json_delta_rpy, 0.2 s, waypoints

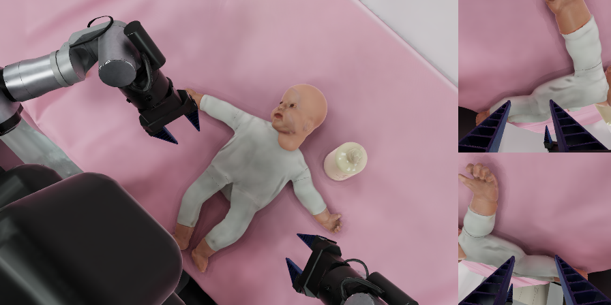R 273 -228 79, 9 52 -85, -90 -32 -29, 60. L 291 132 93, 2 -50 -87, 93 -30 20, 58. Camera 187 -105 1136, 13 13 -98, 69 -73 0

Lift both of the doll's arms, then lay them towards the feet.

{"right": {"position": {"x": 41.1, "y": -14.0, "z": 3.0}, "rotation": {"roll": 0.7, "pitch": 3.2, "yaw": -13.0}}, "left": {"position": {"x": 39.5, "y": 34.0, "z": -3.1}, "rotation": {"roll": -0.1, "pitch": 4.0, "yaw": 10.5}}}
